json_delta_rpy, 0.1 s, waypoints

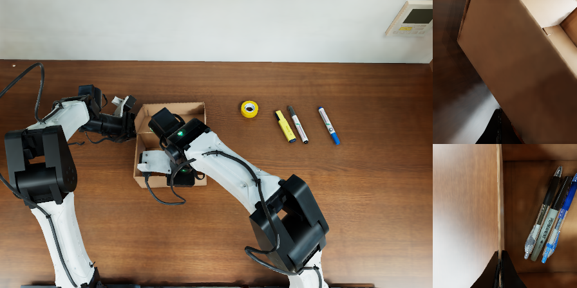R 296 74 95, 0 27 -96, 100 3 0, 2. L 463 186 26, 13 -78 -62, -6 -63 78, 0. Camera 44 -31 835, 43 0 -90, 1 -100 1

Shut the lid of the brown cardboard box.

{"right": {"rotation": {"roll": -0.5, "pitch": 0.2, "yaw": 0.4}, "grip": 0.00}, "left": {"position": {"x": 0.1, "y": -0.6, "z": -0.2}, "rotation": {"roll": -0.3, "pitch": 0.0, "yaw": 0.0}}}
